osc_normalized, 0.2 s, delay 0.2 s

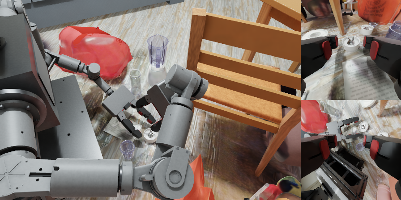R 434 -90 341, -14 52 -84, 23 -81 -53, 106. L 466 16 67, 42 -79 -45, -90 -44 -6, 106. Camera 190 -667 1179, 27 60 -76, 91 -41 0

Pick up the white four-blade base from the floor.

[0.000, 0.000, 0.000, 0.000, 0.000, 0.000, -1.00, -0.004, -0.024, -0.036, 0.000, 0.000, 0.000, -1.00]
